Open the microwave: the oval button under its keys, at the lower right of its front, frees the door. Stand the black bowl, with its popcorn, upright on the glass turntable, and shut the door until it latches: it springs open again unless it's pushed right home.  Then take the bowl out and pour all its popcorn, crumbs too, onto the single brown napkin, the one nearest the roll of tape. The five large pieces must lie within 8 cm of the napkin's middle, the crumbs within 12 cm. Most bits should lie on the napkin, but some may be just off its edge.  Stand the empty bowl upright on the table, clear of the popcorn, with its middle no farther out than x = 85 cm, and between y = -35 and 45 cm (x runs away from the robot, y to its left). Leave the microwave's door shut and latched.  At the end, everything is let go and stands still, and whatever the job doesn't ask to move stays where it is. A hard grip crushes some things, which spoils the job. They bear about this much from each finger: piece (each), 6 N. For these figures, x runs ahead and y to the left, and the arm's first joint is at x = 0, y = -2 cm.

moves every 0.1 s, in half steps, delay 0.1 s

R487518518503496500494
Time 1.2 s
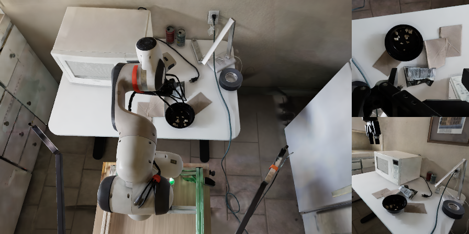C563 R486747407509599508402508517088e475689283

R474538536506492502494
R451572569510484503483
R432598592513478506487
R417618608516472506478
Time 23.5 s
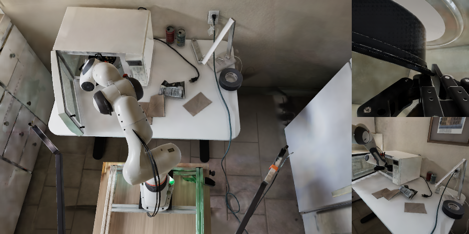C563 R360823516475543586411525462011e441734394

R471540531
R476538519
R478528510
R479518503
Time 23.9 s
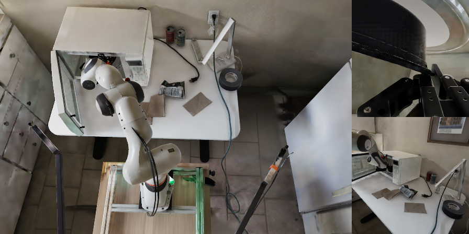C563 R359828521474543587411525461011e440744396

R480512499500498500529
R483512496499498502529
R484512494499498502528
R485514493499498502519
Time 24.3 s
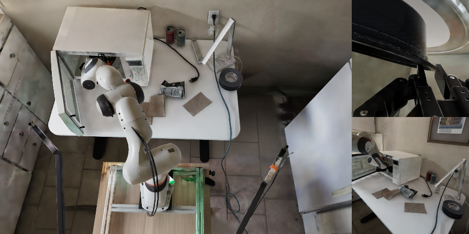C563 R358829522474543587411525461026e440746397

R491504479500500500510
R498490469
R506476453
R515462436
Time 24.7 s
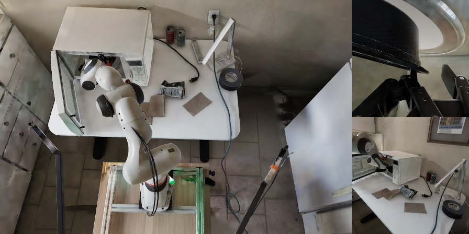C563 R356830520473544586412524460041e440746396

R532456417
R545456399
R562452379502508501500
R575448367497512503500
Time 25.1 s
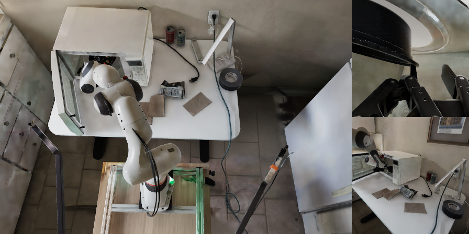C563 R357828512472544585412524459041e440736394

R580424376493526508495
R581402393489536509495
R580386416487546512493
R577382432485550511500
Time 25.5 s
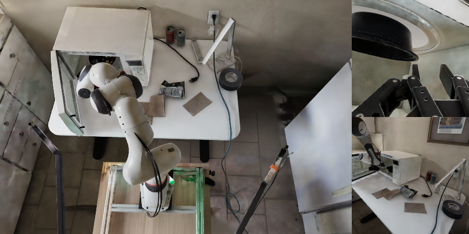C563 R363820499479549585407517467035e443719387

R578384443484552510492
R577390447482554508500
R575394446479554509492
R574398445477554509495
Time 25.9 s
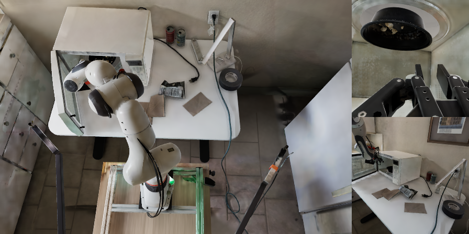C563 R368804494495557582401506490027e446706379

R570406437471554506486
R568412430468554507490
R559432422464546506481
R549448418465540504489
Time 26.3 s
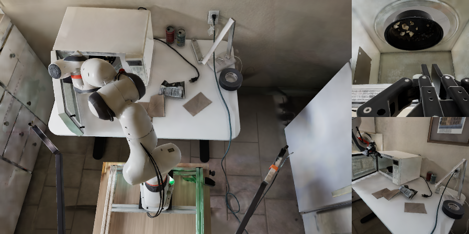C563 R372789488510569571401498515010e450698372

R542470439476526500491
R537488460485518495500
R536500476492512493500
R537506484497510492500
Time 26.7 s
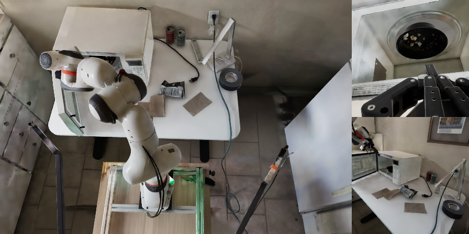C563 R373783481514578561404497526000e452695369

R535504487498508493500
R533504486498508493500
R526502485500506494500
R519500487
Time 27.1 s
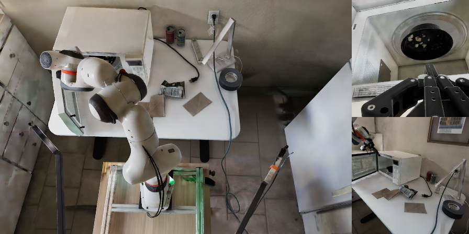C563 R376784480517578560404499528000e452694369

R513496488
R509494492
R507494495
R503496497
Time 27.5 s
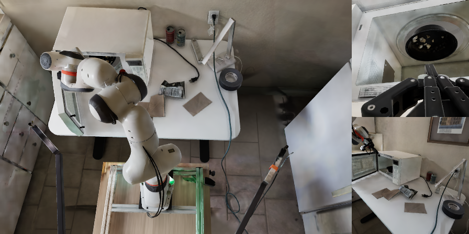C563 R377784479519578559404501529000e452694368

hold
hold
R497502503
R497502503
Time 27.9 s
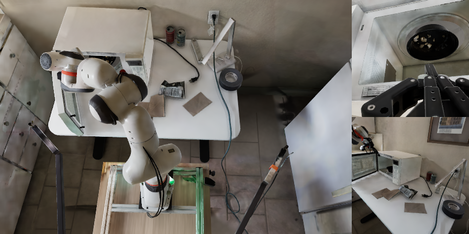C563 R378784478519578559405500530000e453693367

R496502505
R496502505
R496502505
R496502505
R496502505
R484494481489504506500
R473486458477508512500
R451470419458516522500
